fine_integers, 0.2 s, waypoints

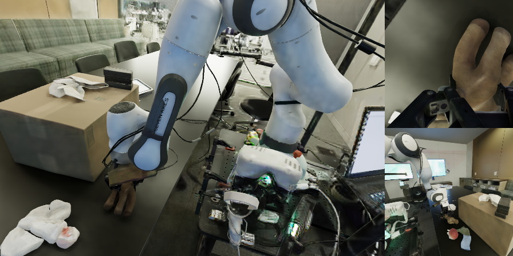R 471 240 63, -1 -1 -100, 75 66 -2, 46. Camera 199 652 664, 15 -83 -53, -95 -28 16
47130,23964,6336,-12896,-28602,252,4609

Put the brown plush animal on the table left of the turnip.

47665,24419,6118,-13097,-28568,71,820
